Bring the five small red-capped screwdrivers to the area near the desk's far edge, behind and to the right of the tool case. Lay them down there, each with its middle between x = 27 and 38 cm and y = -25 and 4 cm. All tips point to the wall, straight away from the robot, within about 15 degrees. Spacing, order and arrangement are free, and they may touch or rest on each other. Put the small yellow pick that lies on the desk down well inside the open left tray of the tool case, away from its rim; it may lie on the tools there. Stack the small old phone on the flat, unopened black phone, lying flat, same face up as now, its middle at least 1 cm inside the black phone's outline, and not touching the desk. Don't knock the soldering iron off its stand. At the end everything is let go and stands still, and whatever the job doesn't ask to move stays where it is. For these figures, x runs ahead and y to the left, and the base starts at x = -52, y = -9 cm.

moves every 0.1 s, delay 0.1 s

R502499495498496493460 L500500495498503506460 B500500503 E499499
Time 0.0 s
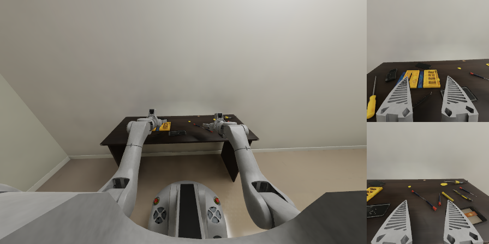C530 R558617438497545589600500504119e552593282 L447608442500543590600500500119e434590285 E500530

R504499490497493486460 L499500490496507512460
R509496487496491482460 L496499485494509517475
R511496484494489480460 L493498483494510520500
R514495481493487478462 L492497480493511522500
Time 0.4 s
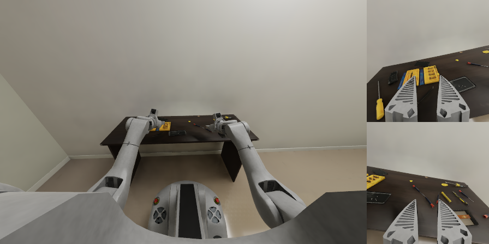C530 R558617432496552585596478518041e563592282 L448609436502550587597521486075e425586287 E500530

R517494480493486477486 L490497478492512524500
R520492478493485476500 L488495477492515525500
R521491476493484475500 L486493476491516526500
R523490475492482474500 L484492474491517527500
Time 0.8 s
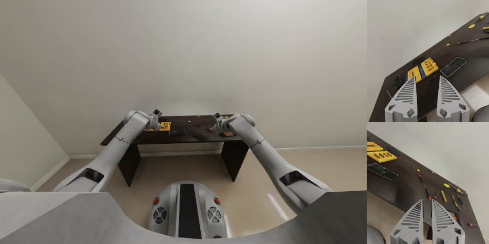C530 R561617422495563578577453543026e585586285 L449611425502562578578548460075e408572292 E500530

R524488475491480474500 L483488474491518526500
R527485475491479474500 L483488474491520525500
R526482475492477475500 L484486474490522525500
R526479476492476476500 L486483474490524524500
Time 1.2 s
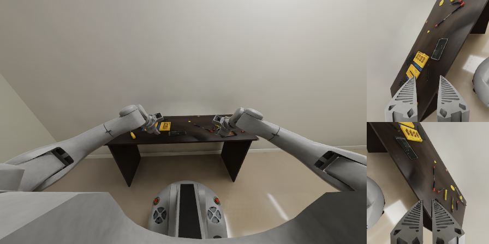C530 R566617409496576565538441572026e609568287 L447614410500576565540559430075e394547296 E500530

R525480475491475477500 L486476478492525522500
R523479475491473479500 L489477477492527521500
R520482473491472480500 L492481475491528520500
R519487471490472482500 L493484473490529518500
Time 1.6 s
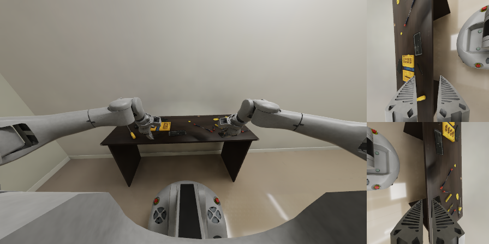C530 R573612396497586551488449585026e622550285 L443610397499586552491551415075e387525294 E500530

R518490469489471483500 L494489471490529516500
R520491469489471485500 L494493471490529515500
R519492469489472486500 L494495470489529514500
R517493470489473488500 L494495471489528512500
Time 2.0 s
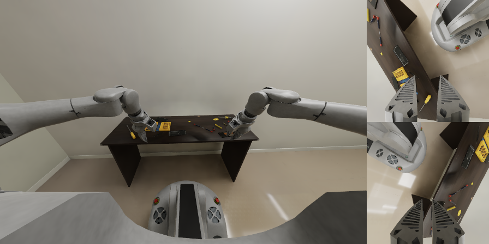C530 R579610383498593535444470577026e626541281 L442607384498593538446531422075e384516290 E500530

R515493471490473490500 L496497470489528510500e500475498
R515493473490474492500 L496495473490527508500
R515483480492476493500 L497484482493525506500
R514476488495477495500 L497487482493523505500
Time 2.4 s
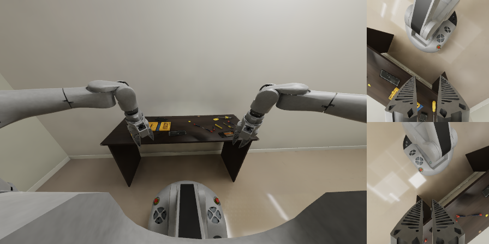C530 R584613368500599517416491553026e628534281 L440609369499598521417511445075e385508290 E500530

R511475492497478496500 L498488484494522504500
R510485487495481497500 L498490485494520503500
R508488487495483497500 L499493484494518503500e508482507
R508489491496485498500 L499494488495515502500
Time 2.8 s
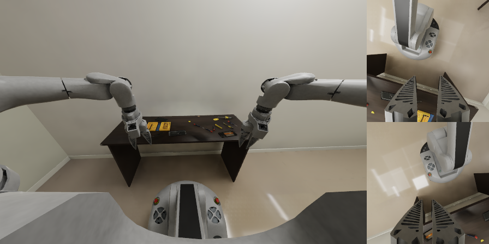C530 R587608361500600509404498527026e628526283 L439608361498599511404501471075e387502291 E500530

R506491492497487499500 L501493492497513501500
R504496495498493499500 L500497494498507500500
R502498498 L500499497e503494501
R502499500 Le503494501
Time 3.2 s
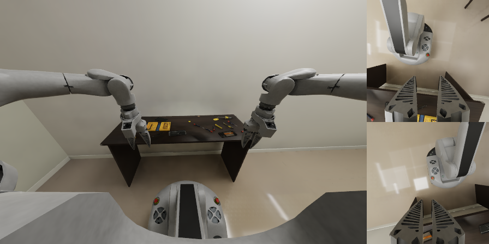C530 R588606359500600506401499516026e627524285 L439607358498600508402500481075e389499293 E500530

L502496503
L502499501
hold
hold
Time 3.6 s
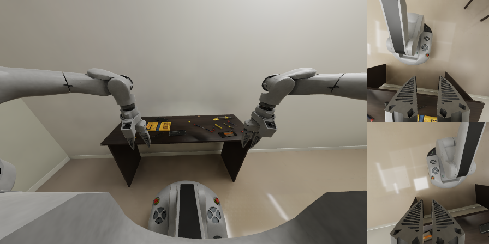C530 R589606359500600506401499516026e627523285 L439606359499600509402500481075e389498293 E500530

hold
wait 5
B505501501
B510502501
B515502501
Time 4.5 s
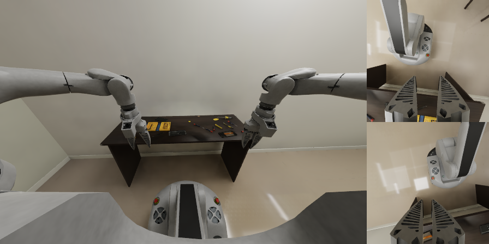C530 R589606359500600506401499516026e627523286 L439606359499600508402500482075e389498294 E500530

B519503501
B520503501
B521504501
B521504501
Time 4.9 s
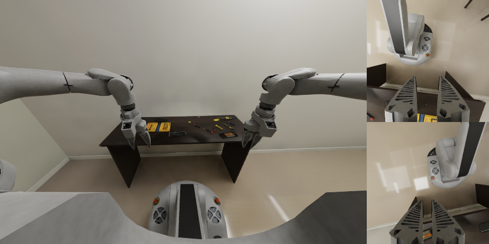C530 R592605360500600506401499516026e630523285 L443605359499600508402500482075e392497294 E500530

B521504502
B521504502
B521504501
B521504501
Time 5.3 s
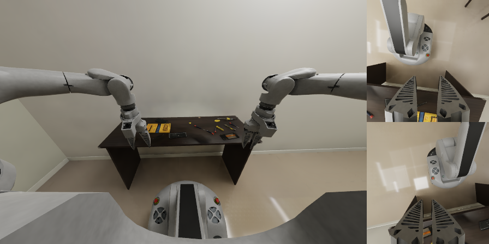C531 R590606361500600506401499516026e629523286 L441606359499600508402500481075e391498293 E500530

B521505501
B521505501
B521505501
B521505501
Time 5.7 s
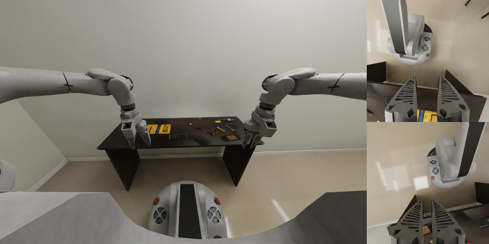C530 R588607361500600506401499516026e626525286 L438607361499600508402500482075e388499295 E500530

B521504501
B521504501
B521504502
B521504502
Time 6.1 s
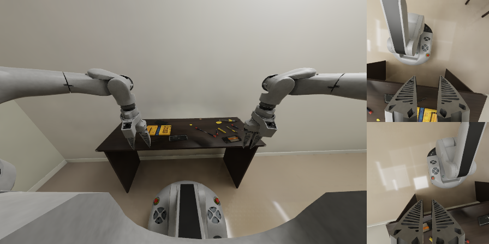C530 R589607361500600506401499517026e627524286 L440607361499600508402500482075e389499295 E500530

B521504501
B521504501
B521505501
B521505501
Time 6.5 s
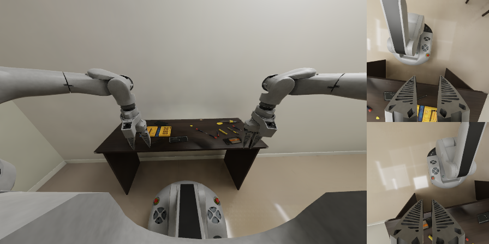C530 R592605361500600506401499515026e631523287 L442605360499600508402500481075e393497293 E500530

B521505501
B521505501
B521504502
B521504502
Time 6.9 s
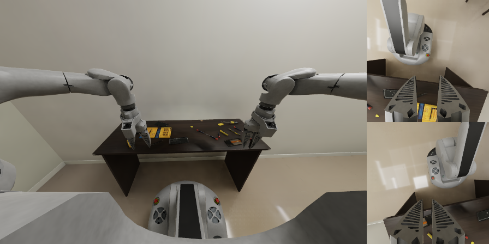C531 R590608362500600506401499516026e629526288 L441609361499600508402500481075e391500295 E500530

B521504501
B521504501
B521504501
B521504501
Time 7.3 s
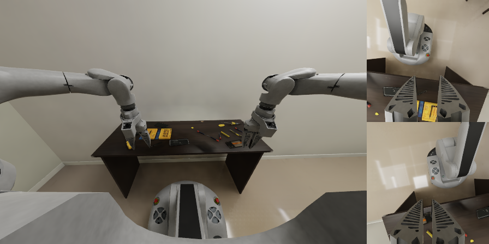C531 R587611363500600506401499515026e626529289 L437612361499600508402500480075e388503294 E500530

B521505502
B521505501
B521505501
B521505501
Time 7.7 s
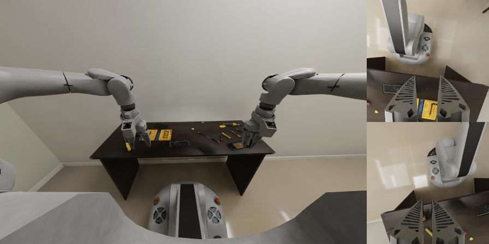C531 R587608362500600506401499516026e626526288 L438609361499600508402500481075e388500295 E500530

B521504501
B521504502
B521504502
B521504501
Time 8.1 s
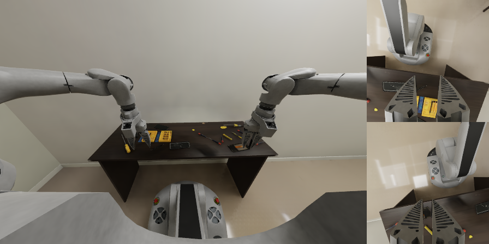C530 R591606361500600506401499516026e629524287 L442607361499600508402500482075e391498295 E500530

B521504501
B521505501
B521505501
B521505501
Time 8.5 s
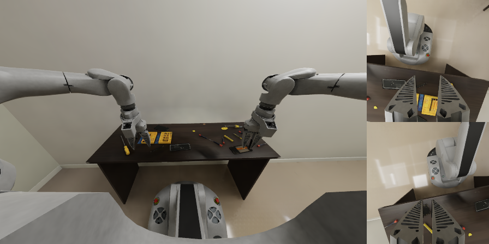C531 R592607363500600506401499514026e631525290 L442608360499600508402500480075e393499293 E500530

B521504501
B521504501
B521504502
B521504502
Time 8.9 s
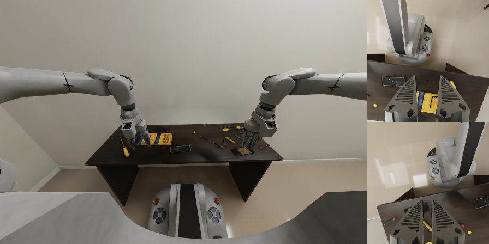C530 R589606361500600506401499516026e627524287 L439607360499600508402500481075e389498294 E500530

B521504502
B521505501
B521505501
B521505501
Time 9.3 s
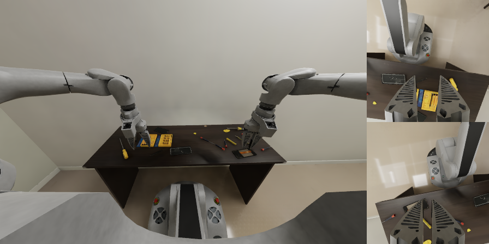C530 R589610364500600506401499516026e627528290 L439611363499600508402500481075e389502297 E500530

B521504501
B521504501
B521504501
B521504501
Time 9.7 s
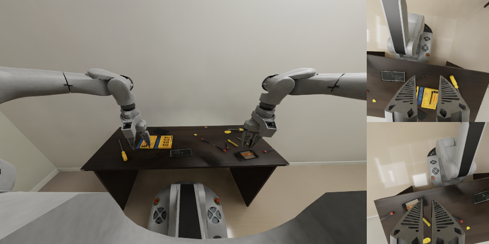C531 R585603357500600506401499517026e623520282 L436603358499600508402500482075e385495293 E500530

B521505501
B521505501
B521505501
B521504502
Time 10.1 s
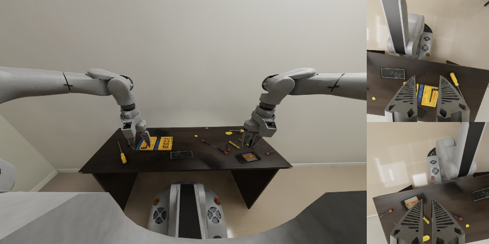C530 R591606359500600506401499516026e629524285 L441606358499600508402500481075e391498292 E500530

B521504502
B521504501
B521504501
B521504501
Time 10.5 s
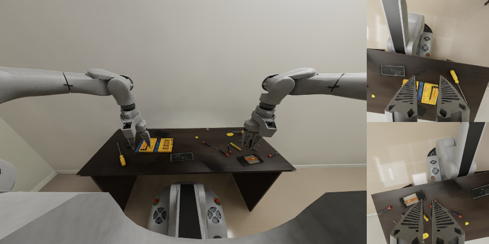C530 R589607361500600506401499517026e627524287 L440607361499600508402500482074e389499296 E500530

B521505501
B521505501
B521505501
B521504502
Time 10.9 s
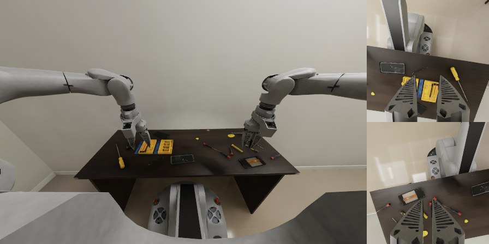C530 R589605360500600506401499516026e627523286 L439605360499600508402500482074e389497294 E500530

B521504502
B521504501
B521504501
B521504501
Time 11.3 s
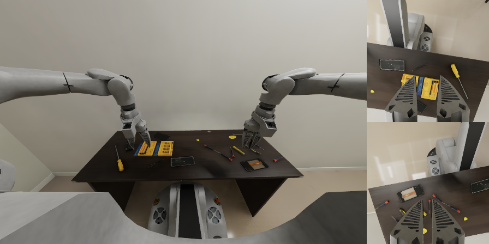C531 R587609361500600506401499515026e626527287 L438610359499600508402500481074e388501293 E500530

B521505501
B521505501
B521505501
B521504502
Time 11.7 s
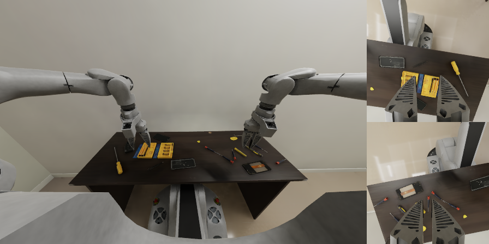C530 R590606361500600506401499516026e629524287 L441606359499600508402500481074e391498293 E500530

B521504502
B521504501
B521504501
B521505501
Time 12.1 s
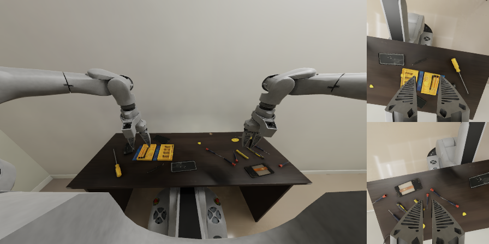C530 R588605361500600506401499517026e625523286 L438606361499600508402500482074e387497296 E500530

B521505501
B521505501
B521504501
B521504501
